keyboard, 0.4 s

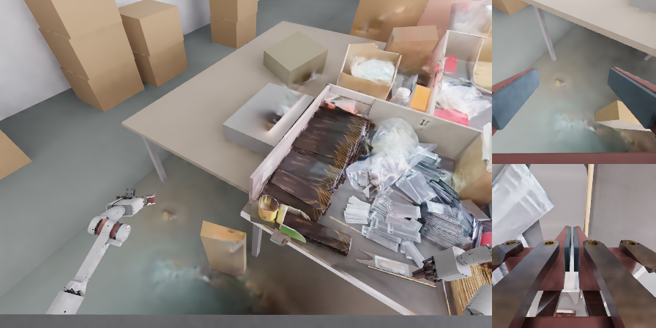R 650 936 271, -16 98 6, -32 1 -95, 3. L -412 796 533, -3 66 75, 100 0 3, 78. Base. Camera 955, 0 75 66, 100 0 0

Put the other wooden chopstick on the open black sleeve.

R> a4 s15 e4
